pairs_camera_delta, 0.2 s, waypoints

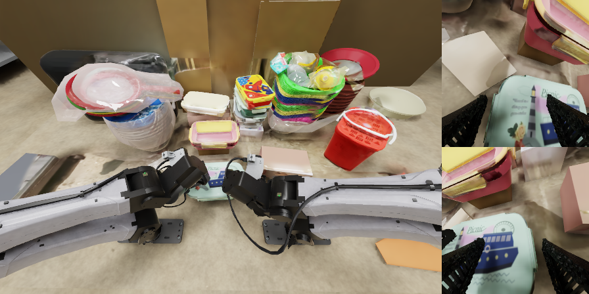R 64 103 539, -20 -19 96, 95 20 23, 93. L -101 94 545, 13 -8 99, 92 -36 -15, 93. Camera 553, -1 -62 -78

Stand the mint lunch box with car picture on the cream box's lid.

R: position x=+0 y=+0 z=+0 rotation rx=+0.1 ry=-0.1 rz=+0.0 grip=+1 | L: position x=+0 y=+0 z=+0 rotation rx=+0.1 ry=-0.1 rz=+0.0 grip=+1
